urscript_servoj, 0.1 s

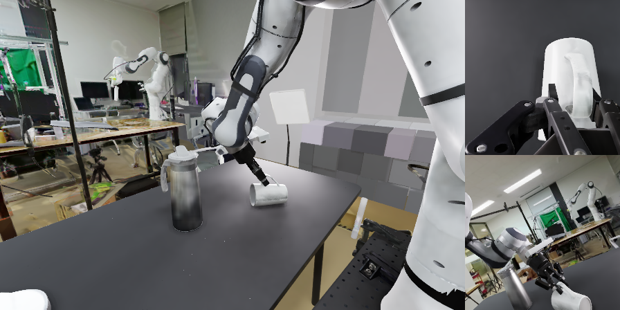R joints 9 29 -16 -117 -30 126 -44, 513 -169 93, -28 -51 -82, -86 51 -2, 34. Camera 20 426 430, 71 -63 -30, -66 -75 0
servoj([0.1630, 0.5085, -0.2829, -2.0339, -0.5169, 2.1976, -0.7683])
rq_move(157)

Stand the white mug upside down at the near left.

servoj([0.0220, 0.3633, -0.2337, -2.1867, -0.3533, 2.3846, -0.9724])
rq_move(158)
